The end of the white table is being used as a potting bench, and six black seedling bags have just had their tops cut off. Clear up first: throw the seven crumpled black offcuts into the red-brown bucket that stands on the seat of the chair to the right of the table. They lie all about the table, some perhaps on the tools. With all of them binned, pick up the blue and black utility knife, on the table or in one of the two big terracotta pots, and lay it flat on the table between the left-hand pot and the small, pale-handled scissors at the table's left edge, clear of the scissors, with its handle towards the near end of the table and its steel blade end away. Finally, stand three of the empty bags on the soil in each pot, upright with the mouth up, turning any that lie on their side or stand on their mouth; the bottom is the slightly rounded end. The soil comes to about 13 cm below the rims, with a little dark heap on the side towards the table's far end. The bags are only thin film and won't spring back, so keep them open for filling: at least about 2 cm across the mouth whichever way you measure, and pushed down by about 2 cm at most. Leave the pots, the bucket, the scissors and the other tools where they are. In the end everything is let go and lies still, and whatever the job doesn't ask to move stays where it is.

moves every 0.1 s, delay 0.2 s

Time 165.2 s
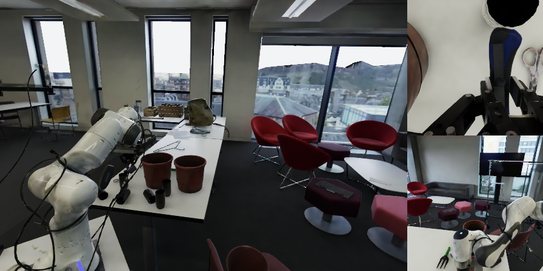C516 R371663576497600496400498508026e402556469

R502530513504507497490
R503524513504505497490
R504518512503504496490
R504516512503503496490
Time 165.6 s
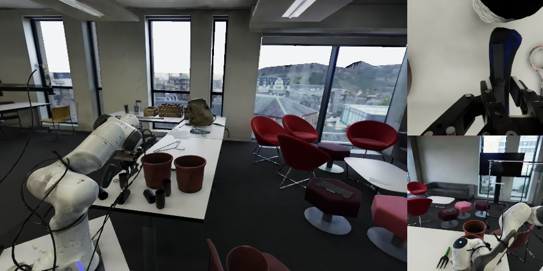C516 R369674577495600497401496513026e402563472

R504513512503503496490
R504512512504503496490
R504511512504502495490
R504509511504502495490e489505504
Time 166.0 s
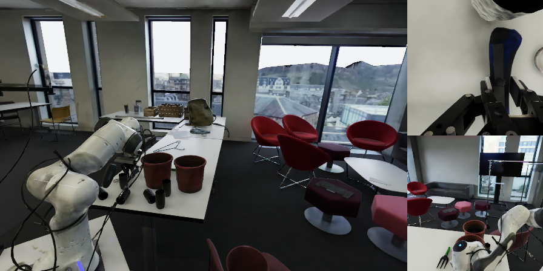C516 R369678577495600497401495514026e401566473

R504505510503502495490
R504502510503502496490
R504502505503503496518
R504503502503503497518
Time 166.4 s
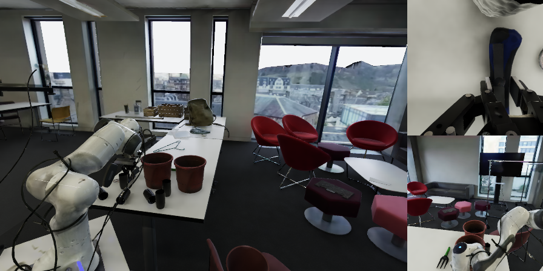C516 R369680578496600498401497514026e400567473

R504503499502503497518
R504502499502502497517
R504501499502502497508
R504500500502502497500
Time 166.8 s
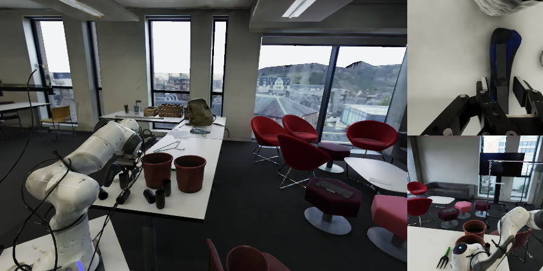C516 R370681578496600498401497514044e400567474

R504500500502502497500
R504499501502502497500
R504499501502502497500
R504499500502502497500
R503498500502501497500
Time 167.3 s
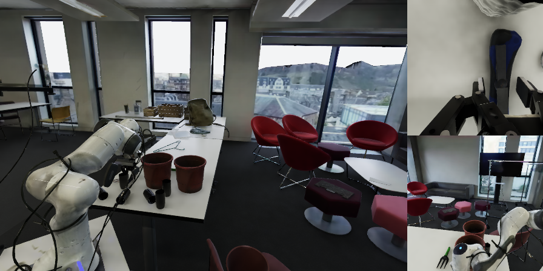C516 R370681578496600498401497515044e400567474

R502497499
R502497499
R502498499
hold
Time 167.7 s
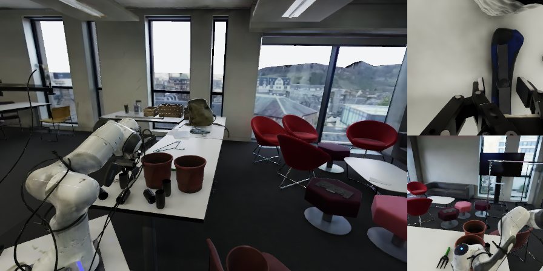C516 R370681578499600500401499516044e400566473

hold
hold
hold
hold
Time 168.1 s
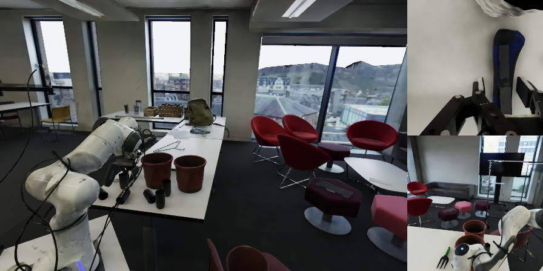C516 R371681578500600500401500516044e400564473

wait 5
R499477498
R499453495499499501500
R499436482499496500500
R499427467498494500500
R502430449497490500487
R505436436496488500487
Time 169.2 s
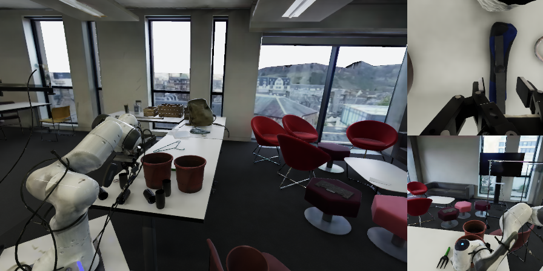C516 R370668579500600503401499514044e401557469

R506457445495489500489
R508472446495490500500
R507484452496491500500e502463469
R504490456497491501500e501468472
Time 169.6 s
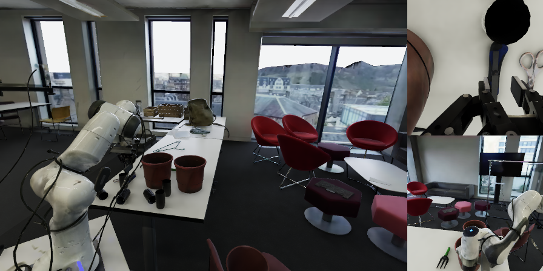C516 R372652567500600502400500507031e404542460

R502490463498491501500
R501489468499492502500
R500490476499494502500
R499494482499495502500
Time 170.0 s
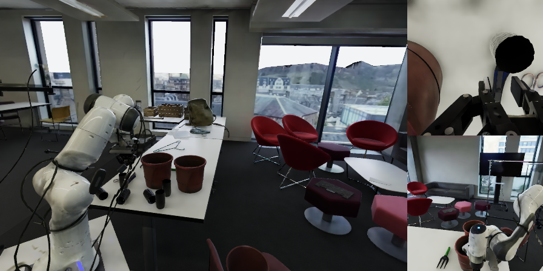C516 R374651557501600500400501500031e405535454

R498499487499496502500
R497502490499496502500
R496504492500496503500
R497504493500496502500
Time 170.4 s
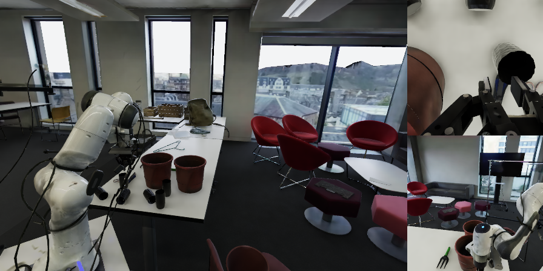C516 R374652554501600500400501499031e405532452

R498504494500497502500
R499501496500497502500
R500499497500497501500
R500498499500497501500
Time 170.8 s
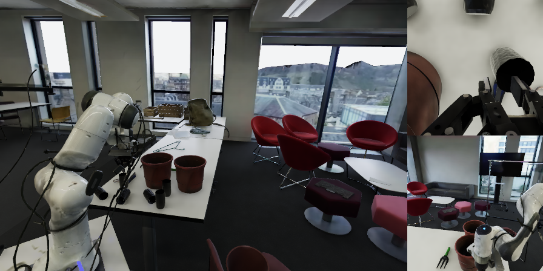C516 R374654552500600500400500498031e406532452

R500497499500497501500
R500497499500497501500
R500497499500497501500
R500497499
R499497499
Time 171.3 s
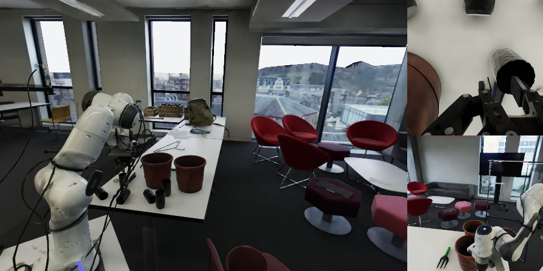C516 R374654552500600500400500496031e406532451

R498497498
R497498498
R498498498
R498499499
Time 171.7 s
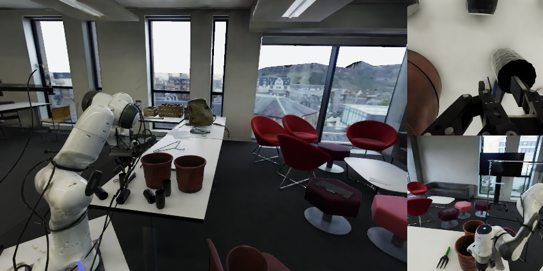C516 R374653552499600500400499495031e406532451

hold
hold
hold
hold
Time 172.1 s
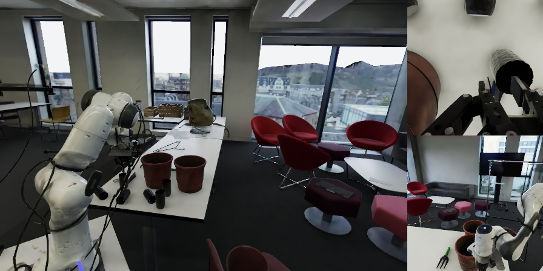C516 R374653551499600500400499495031e406532451

R500505501
R499509502
R499514502
R500518503
R501522503
R502526503
R502525504
R501524504
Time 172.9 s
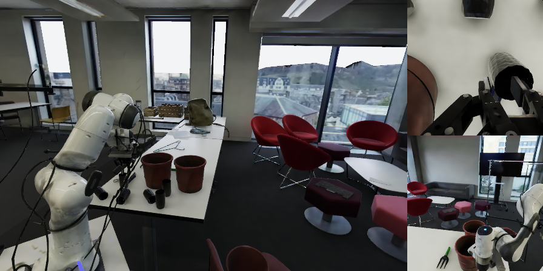C516 R373657550498600499400497495031e406533452

R501521505
R501518506
R501512507501501498470
R501507507501501497470
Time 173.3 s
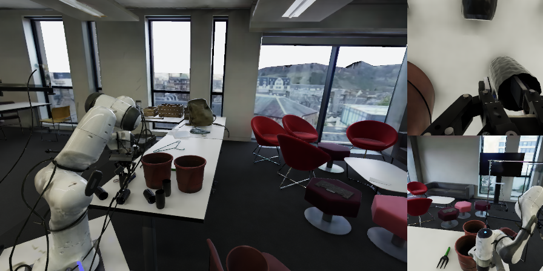C516 R374661550497600499400497494031e407534453

R501505507501501497473
R501504507501501497483
R501504507501501497493
R501504507501501497494
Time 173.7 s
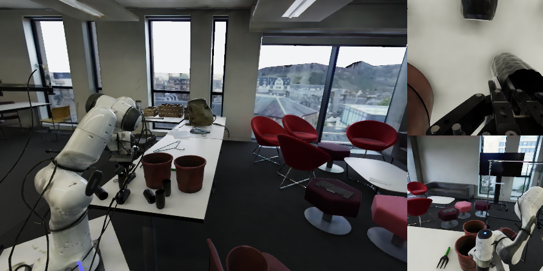C516 R373661550496600499400496494006e408535453

R503479507501499497494
R505455507501497498494
R512436505500489499494
R519424499499481500494
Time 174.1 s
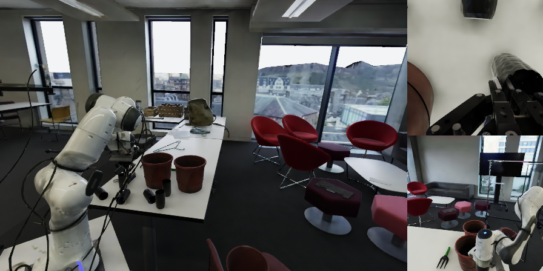C516 R373659551497600501400497494006e407533452

R525426496498475500494
R528432494498473501494
R527440493497472502494e499482476
R525445494496471502494e499486481
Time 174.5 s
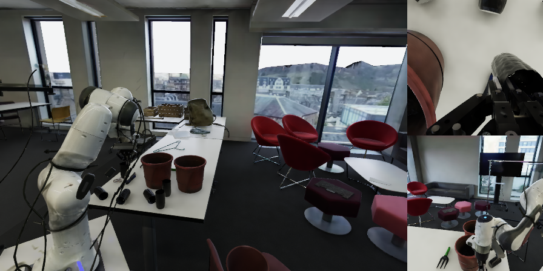C516 R379637553497600501404497473006e407526444

R525447495496471502494
R523448496496470503494
R525450498497470503494
R527452499497471503494
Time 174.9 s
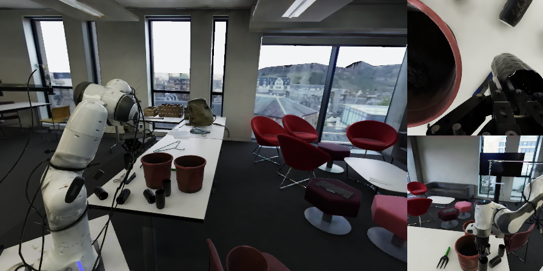C516 R387622552496600498415495447006e407522439

R530458502497471502494
R532463504497471502494
R536472509498471502494
R540480513499471501494
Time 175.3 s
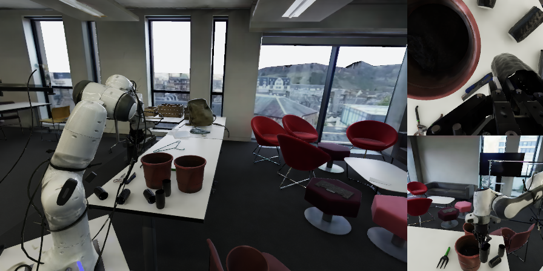C516 R397608552497600495437494422006e409522437

R543491517500471501494
R541498517501473501494
R533501515500479501494
R528504513500483501494
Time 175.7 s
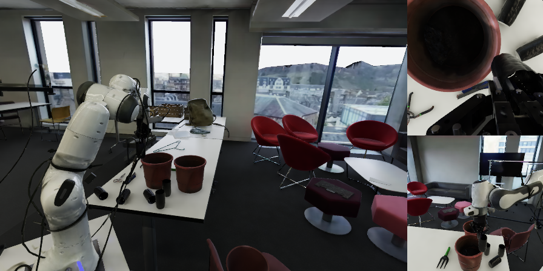C516 R409604556499600496461496408006e412524438

R523504511500485501494
R520504509500487501494
R518504508500489501494
R516503508500491501494
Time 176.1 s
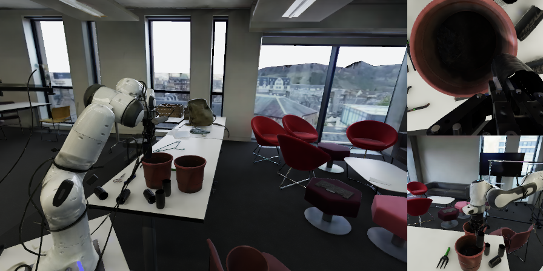C516 R415606558500600497473497404006e415526439

R514503508501492501494
R511502507500494501494e505506505
R510502506501495501494
R511503507501495501494
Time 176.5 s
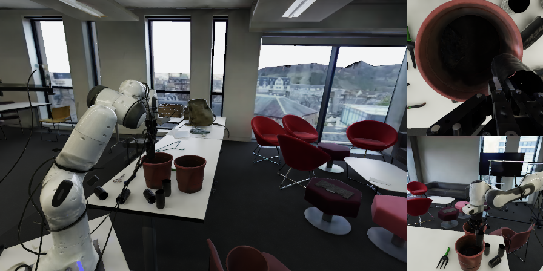C516 R418607559500600498482498402006e417528440

R512504508501494501494
R511504508501495501494
R509503508501497501494
R508503508
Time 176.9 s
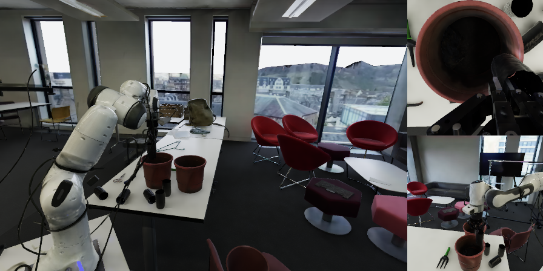C516 R420607559500600498486498401006e417528440

R507502508
R507502507
R506502507
R505502507
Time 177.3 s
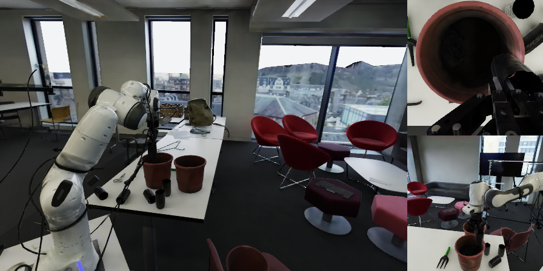C516 R420607559500600498487498401006e418529440

R503502505
R501501504
R499500502
R499499501
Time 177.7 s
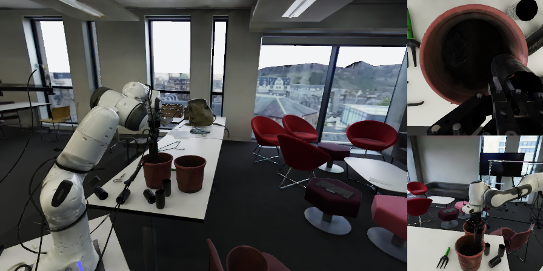C516 R422608560499600499487498401006e419529441

hold
hold
hold
R501500498
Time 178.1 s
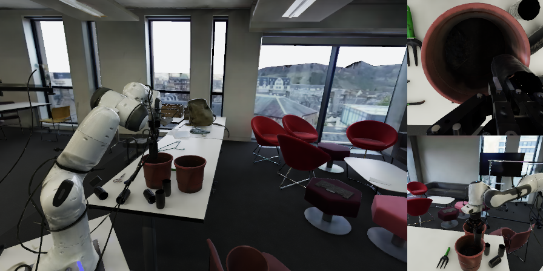C516 R421608561499600499487499401005e419530442

R501500498
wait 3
R500514499
R501529501
R501543502
R500552503
R498555503
R497554502
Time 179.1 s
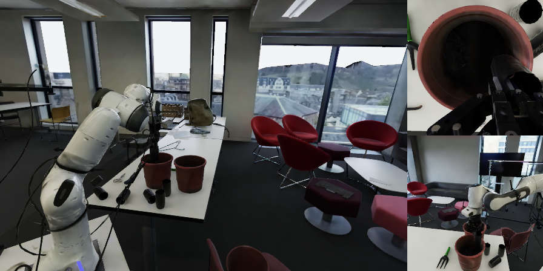C516 R423616561501600498489498401005e420532443

R496551501
R495545501
R495538500502503500495
R495531501502503500495
